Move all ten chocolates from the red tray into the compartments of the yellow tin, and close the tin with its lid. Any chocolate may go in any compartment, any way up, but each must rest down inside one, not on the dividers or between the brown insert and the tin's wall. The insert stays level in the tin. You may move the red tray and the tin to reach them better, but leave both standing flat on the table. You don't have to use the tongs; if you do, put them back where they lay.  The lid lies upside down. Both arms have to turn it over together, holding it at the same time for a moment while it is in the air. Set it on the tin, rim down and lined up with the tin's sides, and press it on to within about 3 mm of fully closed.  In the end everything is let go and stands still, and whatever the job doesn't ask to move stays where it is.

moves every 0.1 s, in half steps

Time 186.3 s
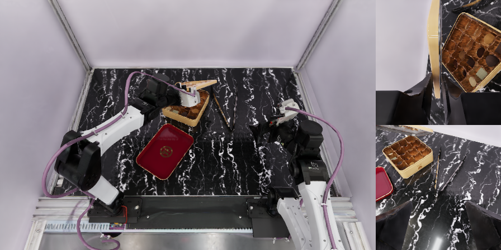C559 R565676357459524588591500542086 L491683398555545570516577438013

R498492500 L492486537532488553490
L492486539531488551490
L492504537528490541490
L493516533523492530490
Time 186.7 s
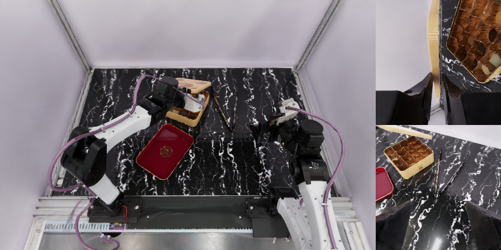C559 R565675357459524588591500542086 L490686401542550576498584446013

L497520530520494518490
L501522526517496512490
L504524520513498509490
L508520517513498505490
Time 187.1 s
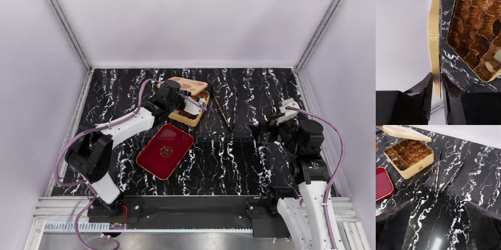C559 R565675357459524588591500542086 L489691403537549579493586449013

L507514513510498501490
L507512513510498501490
L509512511508500499490
L509514511508500499490
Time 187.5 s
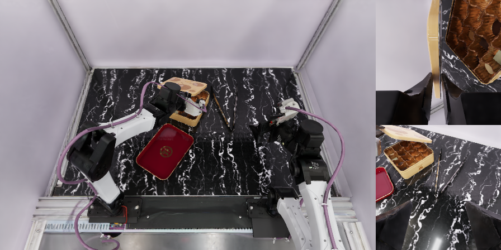C559 R565675357459524588591500542086 L489694404536548580493587451013

L509518511508500499490
L509512509506500499490
L509506509506500499490
L507500509506500499490
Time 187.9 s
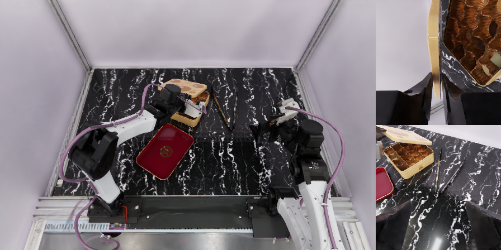C559 R565675357459524588591500542086 L489696404536548580492587451013

L507498509508500499490
L507498509508500499490
L507500507506500499490
L507500505
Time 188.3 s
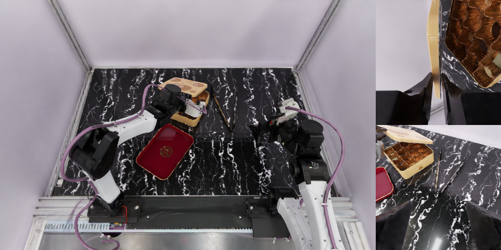C559 R565675357459524588591500542086 L489696405537547580493588452013

L504500504
hold
hold
hold
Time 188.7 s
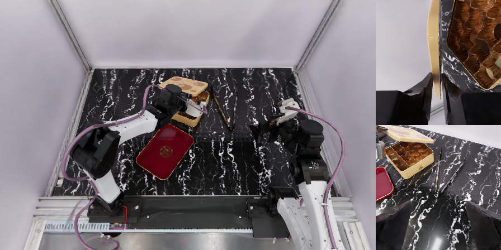C559 R565675357459524588591500542086 L490695405537546581493588454013

hold
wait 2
L502516498500500500506
L504530498
L504544498
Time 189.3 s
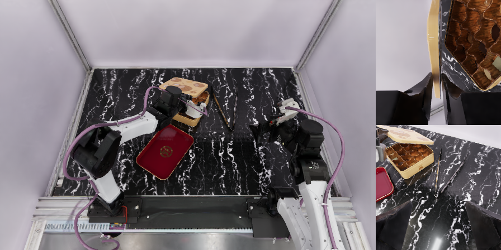C559 R565675357459524588591500542086 L490698405537546581492588453013

L502548500
L502526502
L502508502
L505502489
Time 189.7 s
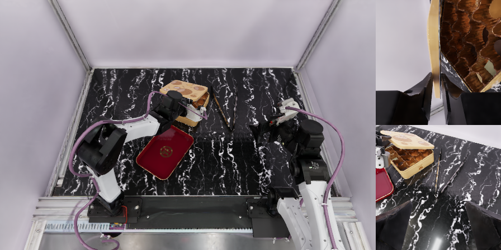C559 R565675357459524588591500542086 L490703405536546581492588454013

L510500479
L513500471
L514498464
L507496471
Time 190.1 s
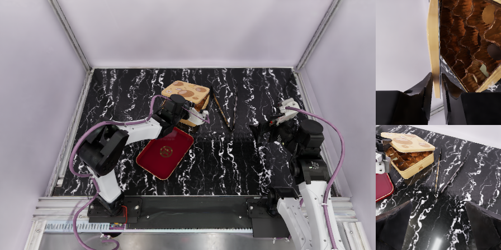C559 R565675357459524588591500542086 L492704402536545582491589456013

L500492480496498496500
L492506479496500500500
L485520471498502504500
L482536464499504508500
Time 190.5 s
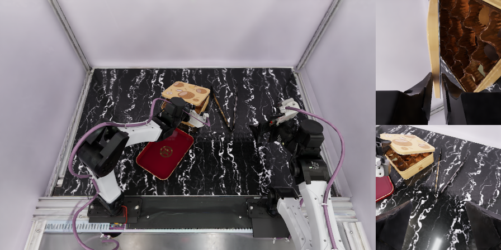C559 R565675357459524588591500542086 L492705400536543582490590457013

L480548460499506512500
L482556464499506514500
L482560466497506512500
L485560469495506511500
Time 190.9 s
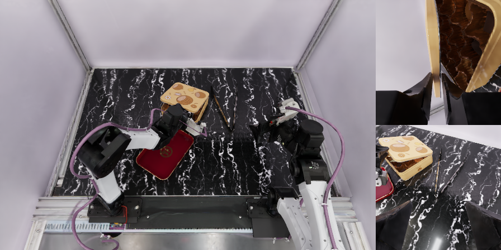C559 R565675357459524588591500542086 L490710396537541583485591462014

L487564473493504509500
L488562479489502507500
L490564479487502507500
L490556481485502508506
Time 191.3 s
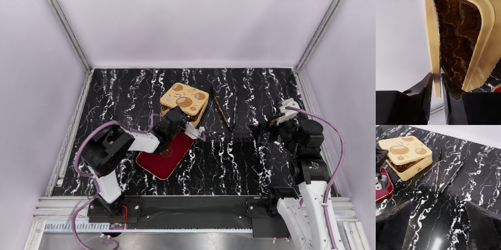C559 R565675357459524588591500542086 L490712394538538584485592465014

L490552483485500508500
L490550483483500508500
L492548483483500508500
L490546483483502508514
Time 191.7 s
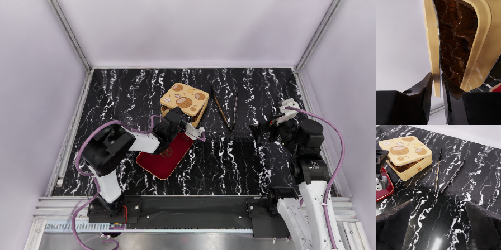C559 R565675357459524588591500542086 L489713394537539584485592465015

L490546483483502508507
L492540485485502508505
L499518494492500503500
hold
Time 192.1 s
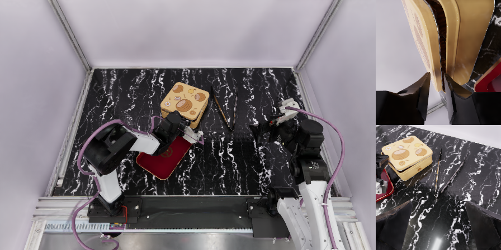C559 R565675357459524588591500542086 L488719392535546582480589459022

L504496502
L504496502
L496480484503500494500
L491464469505500491500
L486432465505500491495
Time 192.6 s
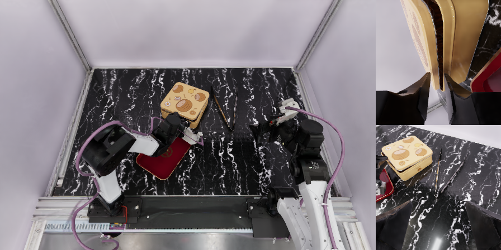C559 R565675357459524588591500542086 L487719389536547581481588457021

L487396471507500491495
L501408514498490482492
L511448545487482473493
L524480574480478466493
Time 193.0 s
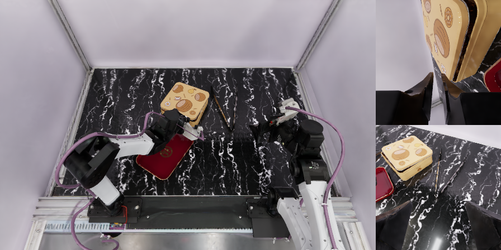C559 R565675357459524588591500542086 L488708390537545581491589455011

L523496582478474460495
L517496585477472456495
L519484589481472452495
L523476590485472447500
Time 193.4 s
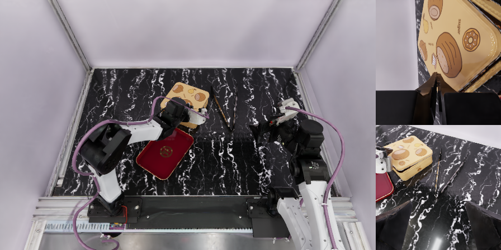C559 R565675357459524588591500542086 L492711401535549580513582444000

L523476590485472447500
L523478588483470448500
L525480588483472448500
L523478588483470448500
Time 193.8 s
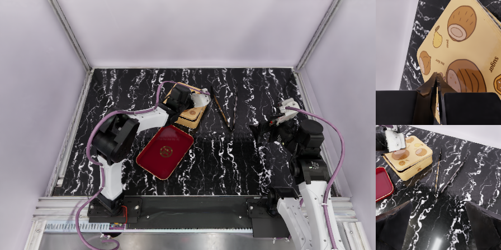C559 R565675357459524588591500542086 L496711413535550580539569440000

L521480588483472448500
L519480590483470449500
L519480590483470449500
L519480589483470449500
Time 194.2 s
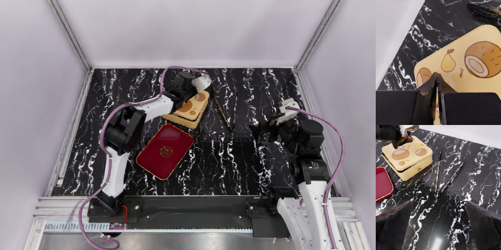C559 R565675357459524588591500542086 L501712426535550579562551441000

L519482587483472449500
L517486585483472449500
L515488585483472451500
L506488562488478463500
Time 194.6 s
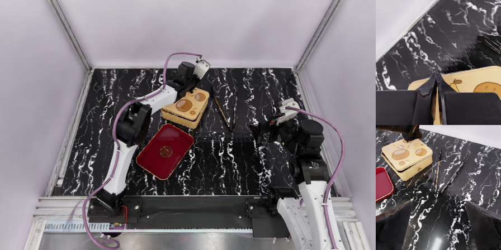C559 R565675357459524588591500542086 L505713437535550579579530446000

L506490554489480467500
L503488548491484471500
L508482556495484470500
L501482550498486476500
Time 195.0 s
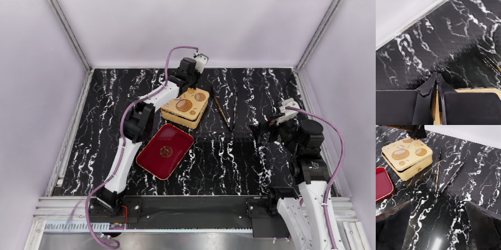C559 R565675357459524588591500542086 L508715443535552578586515451000

L495482545498488480500
L494480539498490482500
L494476539500490484500
L494476537503490486500
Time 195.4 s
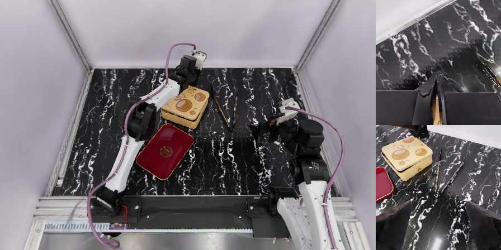C559 R565675357459524588591500542086 L509717446535553577589506455000

L492476537503492486500
L492478537503492486500
L490476535505492489500
L487474529507494493500
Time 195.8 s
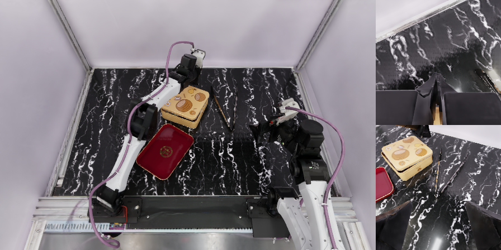C559 R565675357459524588591500542086 L510718448536553577591500458000

L486472524508496495500
L486468524510498497500
L486468524510498497500
L487466526510498497500
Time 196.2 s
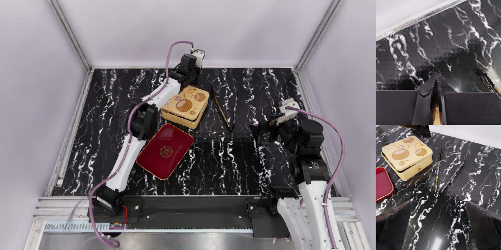C559 R565675357459524588591500542086 L510717449535553577591499459000

L488470523510498497500
L492478517508500499500
L497494506
L502498502
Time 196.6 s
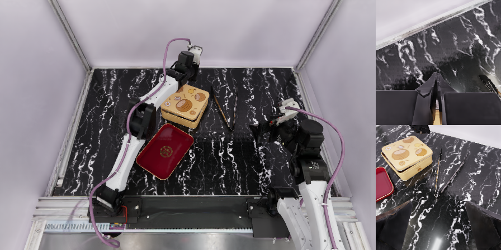C559 R565675357459524588591500542086 L507715451535550579592499460000

L506498499
L506498499
L506498499
L506500499
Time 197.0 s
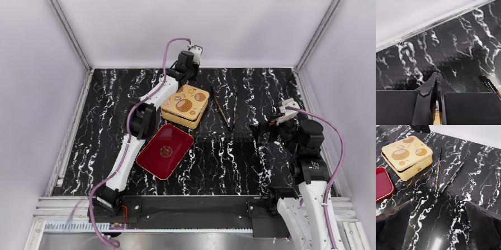C559 R565675357459524588591500542086 L508714452535549579591500460000

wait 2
L500504498
L500504498
L498504498
L498504498
L498504498
L500504498
L500504498
L500504498
L500504498
L498504498
L492522497492498503500
L483538494486496505500
L479554488481496508500
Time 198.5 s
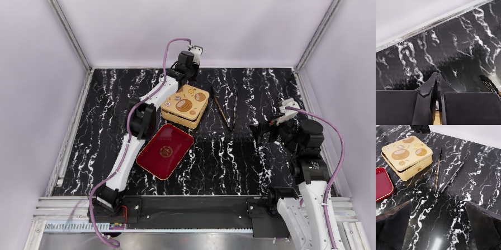C559 R565675357459524588591500542086 L507716451535551579591500459000

L474568485477496510500
L473516477486496505500
L475458470498496500500
L476442462504496496500
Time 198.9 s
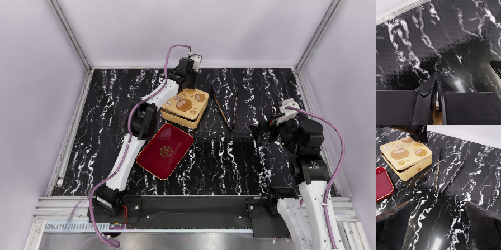C559 R565675357459524588591500542086 L505726446532560573591501460000

L482422462511496493500
L486430463511496493500
L493440467513496493500
L496478478506496495500
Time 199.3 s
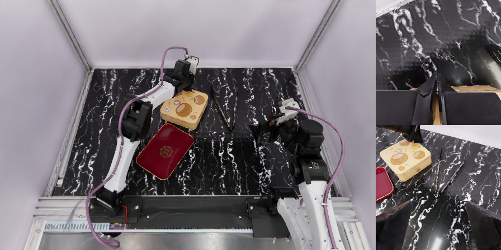C559 R565675357459524588591500542086 L501722440532559574591501460000

L497514486498496498500
L501522494
L501520494496496500500
L501520494496496500500
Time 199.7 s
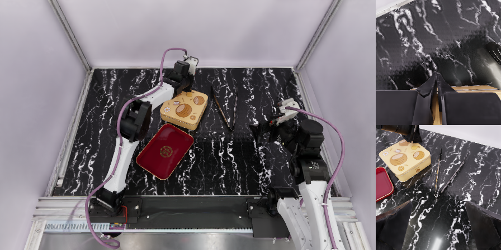C559 R565675357459524588591500542086 L501722440533558575591501460000

L501470494500496498500
L502422496504496496500
L495404466504496496500
L487386435506496495500
L481392411506496495500
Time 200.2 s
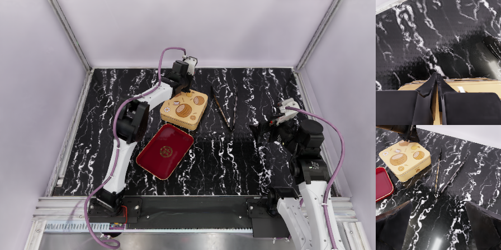C559 R565675357459524588591500542086 L499718434532559574591501459000

L484410403507496493500
L489436411509496493500
L492462439507494493500
L491486447508494495500
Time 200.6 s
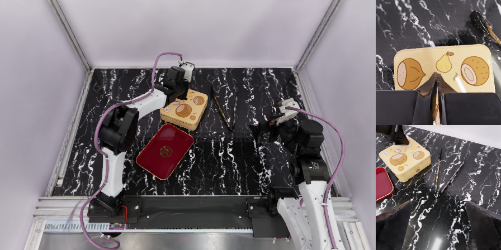C559 R565675357459524588591500542086 L496713420534559573591500458000

L489494449509492493500
L490486459509492493500
L498496484510494495500
L505506514508494495500
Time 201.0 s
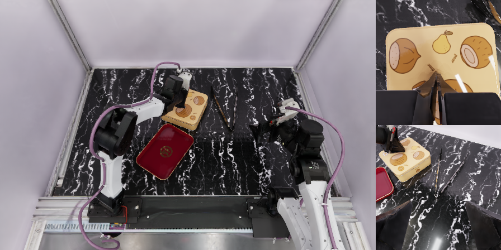C559 R565675357459524588591500542086 L495718413533560573591500458000

L504540518502494498500
L499550512498494500500
L497546506496494500500
L492540497492494503500
